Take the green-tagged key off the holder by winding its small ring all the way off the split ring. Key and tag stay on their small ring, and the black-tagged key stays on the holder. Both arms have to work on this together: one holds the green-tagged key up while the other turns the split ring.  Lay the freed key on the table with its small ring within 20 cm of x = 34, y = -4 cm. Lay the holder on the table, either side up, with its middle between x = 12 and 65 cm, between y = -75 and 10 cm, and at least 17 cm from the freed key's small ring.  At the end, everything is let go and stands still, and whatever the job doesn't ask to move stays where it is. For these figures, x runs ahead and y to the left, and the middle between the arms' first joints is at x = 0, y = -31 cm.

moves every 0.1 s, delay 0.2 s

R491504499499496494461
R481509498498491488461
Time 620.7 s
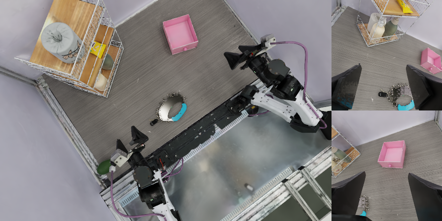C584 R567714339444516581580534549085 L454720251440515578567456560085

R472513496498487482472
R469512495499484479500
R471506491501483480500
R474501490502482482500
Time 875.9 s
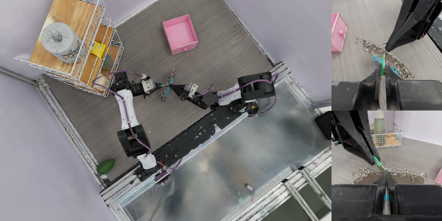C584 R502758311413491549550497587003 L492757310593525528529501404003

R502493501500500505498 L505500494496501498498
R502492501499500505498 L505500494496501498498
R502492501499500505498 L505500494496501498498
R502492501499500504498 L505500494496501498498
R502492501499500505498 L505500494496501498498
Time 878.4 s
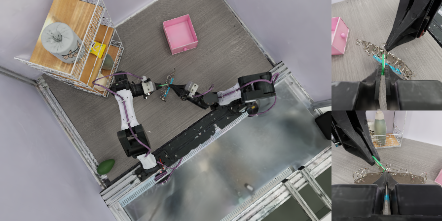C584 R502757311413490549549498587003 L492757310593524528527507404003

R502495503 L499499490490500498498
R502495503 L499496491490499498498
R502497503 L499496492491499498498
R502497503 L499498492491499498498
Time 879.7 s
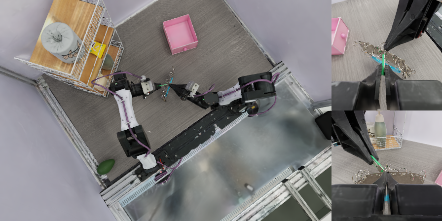C584 R502756311414488549549499587003 L492755309593524528527505404003

R502499503 L498501494492499497498
R502499503 L497502495492499497498
R502499503 L496504496492499497498
R502500503 L495505497492499497498
R502500503 L495507498492499498498
R502500502 L495508498493499498498
R502500502 L495508498493499498498
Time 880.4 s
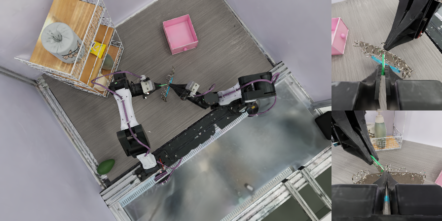C584 R502755311414488549549499587003 L492754309593524527527504404003

R502499501 L495507497494500499498
R502499501 L495507497494500499498
R501499501 L495507497494499499498
R501499501 L495507497494499499498
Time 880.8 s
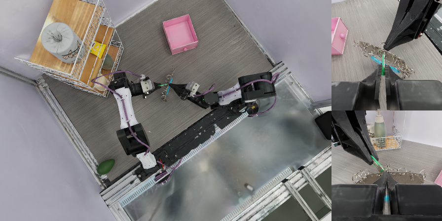C584 R502756311414488549550499587003 L492755310593523527527503404003

R501499501 L495507497494499499498
R501498501 L495506497494499499498
R501498501 L495507497494499499498
R501498501 L495506497495499499498
R501498501 L495506497495499499498
R501498501 L495506497495499499498
R501497501 L495508497494499499498
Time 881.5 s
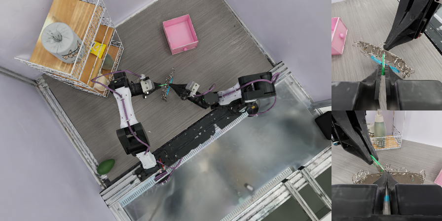C584 R502756311414488549550499587003 L492755310594523526527502404003

R501496501 L495510498494499499498
R500496501 L495511498494499499498
R500495501 L495512499494499499498
R500494501 L495514499495499500498
R500493501 L495515499495499500498
R500493501 L495516499495499500498
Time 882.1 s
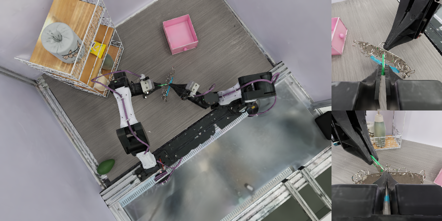C584 R502756311414488549550498587003 L492755310594522526527502404003

R498496496 L497513501496499498498
R492511484500492494498 L498500507501498495498
R488523478501489489498 L499491510505497494498
R486527476502488487498 L499487511506497493498
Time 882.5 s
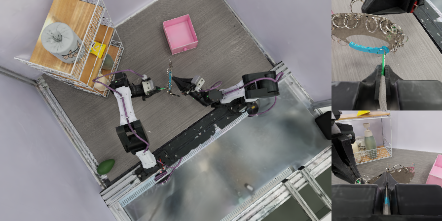C584 R506748318421480558558506581003 L491763307592531522525494403003

R485528475502487487498 L499486512507496493498
R485529476502488486498 L499485513508496492498
R486529478502489486498 L500484513508497492498
R488529483502491486498 L500484513508497493498
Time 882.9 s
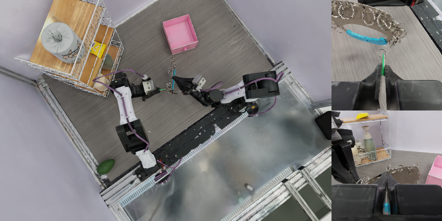C584 R506746318422478559558508581003 L491764306592533521525492403003

R490528490502494486498 L501484512508497492498
R493525495502496488498 L501484511507497493498
R496519498502498490498 L501486510506498494498
R498513500501500493498 L501488508505499495498
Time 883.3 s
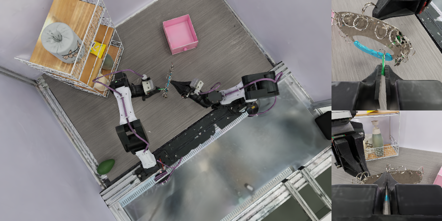C584 R503749313416482552552504585003 L490764307592531523526493404003

R499509502501501495498 L501491505504499497498
R500504503500502497498 L501496501
R500500503 L501501498
R500498503 L501503497
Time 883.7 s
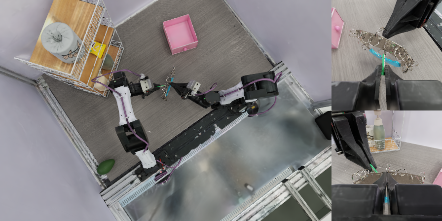C584 R503754312414487550550499587003 L490760310593525526527498404003

R501496503 L501503497
R502496503 L501503497
R501497502 L501503497
R501497502 L500501498
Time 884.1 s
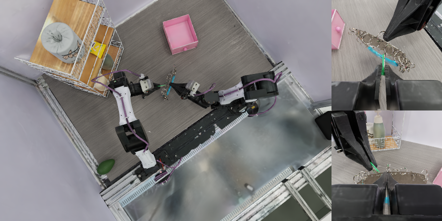C584 R502754312414489549550499587003 L490760310593524526527498404003

R501497502
R501497502
R501497501
R501497500
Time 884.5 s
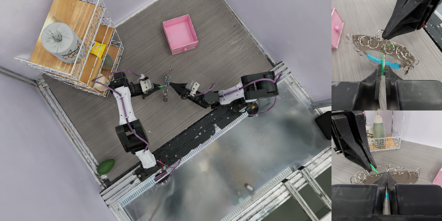C584 R502754312414489550550499586003 L491760310593524526528498404003

R501497500
R500497500
R500497500
R500497500
